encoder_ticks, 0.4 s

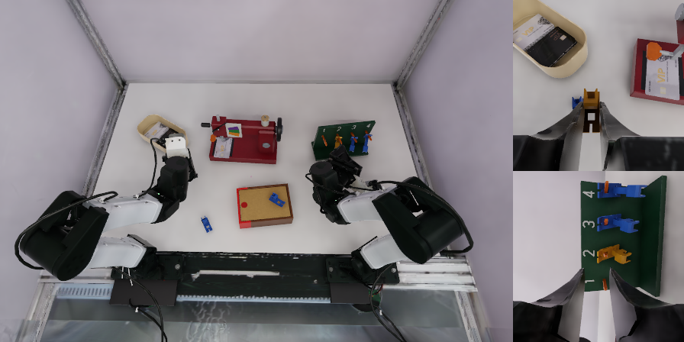R joints 32 85 17 40 67 105, 329 -268 120, 78 -60 -16, -24 -6 -97, 24. L joints -29 76 17 36 -33 -13, 321 227 91, 94 11 -33, 12 -99 0, 14. Camera -147 -22 874, 48 2 -88, 2 -100 -1
2410,3017,2240,2501,2812,3246,24,1722,2910,2239,2453,1676,1897,14

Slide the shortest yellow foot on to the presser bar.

2410,3017,2240,2501,2812,3246,23,1622,3046,2321,2486,1644,1871,0
